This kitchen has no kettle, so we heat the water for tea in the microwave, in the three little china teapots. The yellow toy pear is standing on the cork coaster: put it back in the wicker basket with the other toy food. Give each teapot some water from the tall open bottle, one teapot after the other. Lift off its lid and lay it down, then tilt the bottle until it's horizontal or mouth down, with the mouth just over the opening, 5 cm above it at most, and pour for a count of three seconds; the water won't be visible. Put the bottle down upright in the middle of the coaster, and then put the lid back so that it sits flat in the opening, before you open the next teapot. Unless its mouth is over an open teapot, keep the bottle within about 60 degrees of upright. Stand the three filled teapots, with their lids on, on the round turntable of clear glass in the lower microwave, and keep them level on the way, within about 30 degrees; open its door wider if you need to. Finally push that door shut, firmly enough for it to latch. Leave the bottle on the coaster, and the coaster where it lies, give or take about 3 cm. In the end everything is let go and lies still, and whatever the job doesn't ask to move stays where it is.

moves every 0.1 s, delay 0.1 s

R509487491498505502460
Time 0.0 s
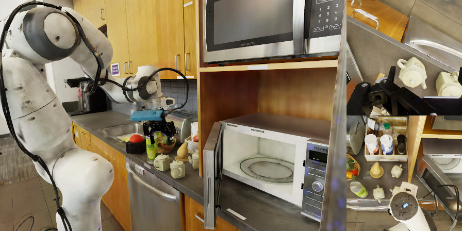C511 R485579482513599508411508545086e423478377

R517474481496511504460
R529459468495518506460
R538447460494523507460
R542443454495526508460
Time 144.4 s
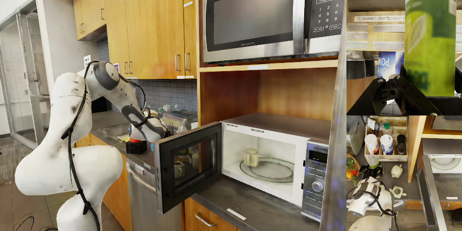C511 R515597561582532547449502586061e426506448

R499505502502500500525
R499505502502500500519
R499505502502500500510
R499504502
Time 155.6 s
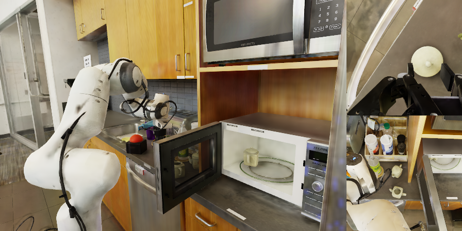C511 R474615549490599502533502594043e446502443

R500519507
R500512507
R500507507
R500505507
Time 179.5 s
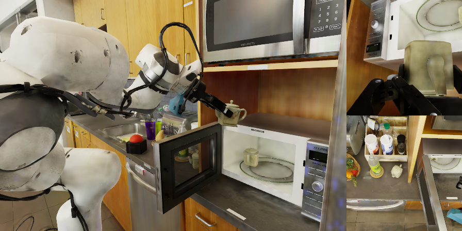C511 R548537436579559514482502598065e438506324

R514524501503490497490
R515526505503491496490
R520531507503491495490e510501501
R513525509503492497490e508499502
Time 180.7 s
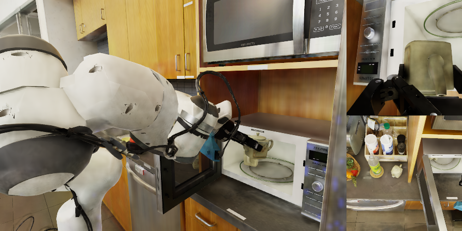C511 R570566433583551521474503596065e454510324

R522535530504499497490
R524534531504499498490
R526533533504499498490
R523527532504498498490
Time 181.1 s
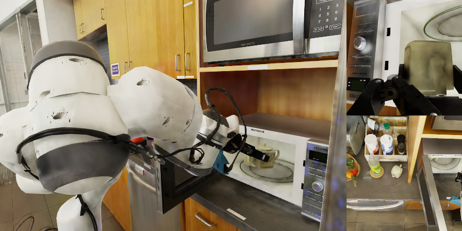C511 R579577437585548521475503597065e466512328

R525524534504497499490
R527523536504496499490
R521517532504496500490
R523516535504496500490
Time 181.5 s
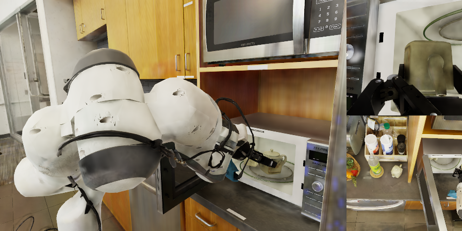C511 R588584442586546521475504597065e477515334

R524516537504495501490
R528516540504494501490
R531517542504493501490
R532518545504491502490
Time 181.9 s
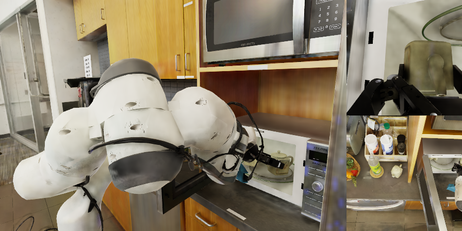C511 R597587447587545521475504597065e486519339

R531518544504490502490
R521515538503491502490
R517514536503492502490
R513513534503492502490
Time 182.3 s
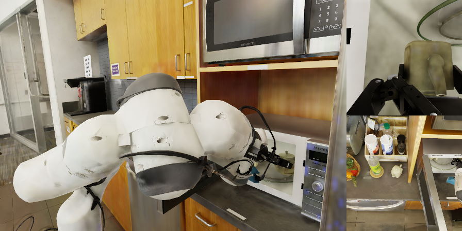C511 R607591453586545523473503596065e494525345

R512512533503492502490
R510511532503492502490
R507511530503492501490
R504510528503493501490
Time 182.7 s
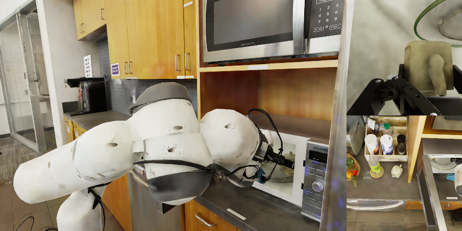C511 R613593456586545525471503596065e498530348

R502510526503493501490
R500510525503493502490
R500509525502493502490
R500509525502493501490
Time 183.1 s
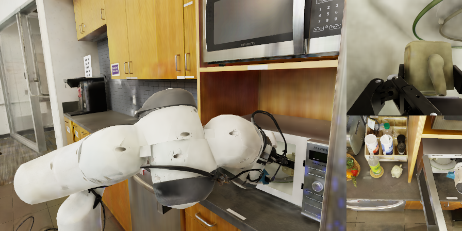C511 R616594458586545525470502595065e500533350

R497508525502494501490
R495507524503494501490
R492505523503494501490
R492504521502494501490
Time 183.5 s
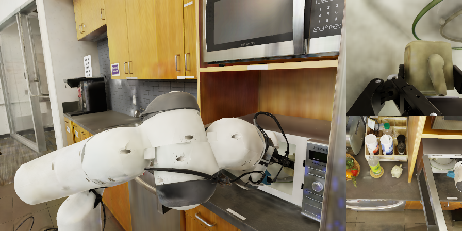C511 R618596459585545526470502595065e502534351

R491504521502494501490
R491504521502494501490
R492504518502495501490
R495503512501496501490
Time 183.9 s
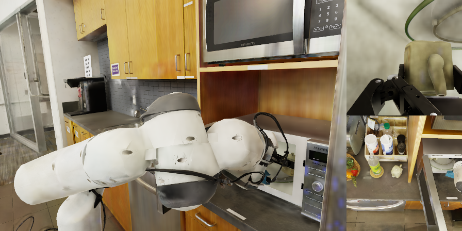C511 R617596462584545529467501594065e502535351

R498502505
hold
R501499498
R500499498
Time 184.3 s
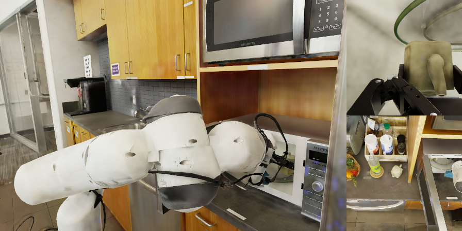C511 R616597465583546532464500593065e503536352

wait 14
R499503499
R499507499
R500511499
R500515499
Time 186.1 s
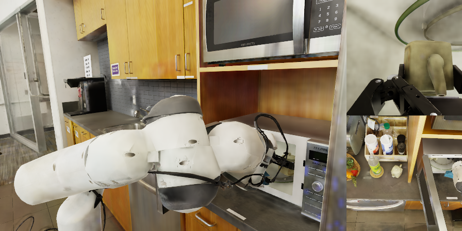C511 R616597464583546532464500593065e503536352

R501513500
R501510501
R502506502501501499514
R502504503502501499512
